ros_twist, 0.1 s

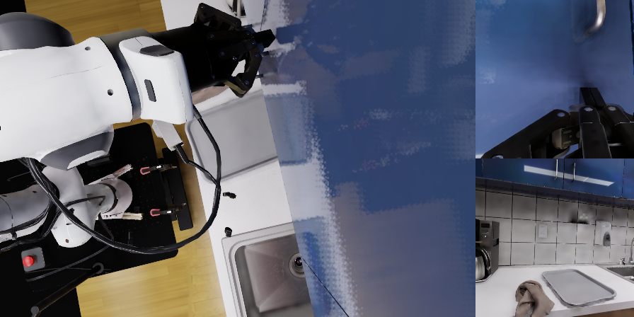R 597 140 977, 85 24 -46, -27 96 0, 3. Camera 515 -38 1362, 2 6 -100, 97 -23 0

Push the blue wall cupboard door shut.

twist: {linear: {x: -0.011, y: 0.011, z: 0.006}, angular: {x: 0.00, y: 0.00, z: 0.00}}
gripper: {position: 0.019}
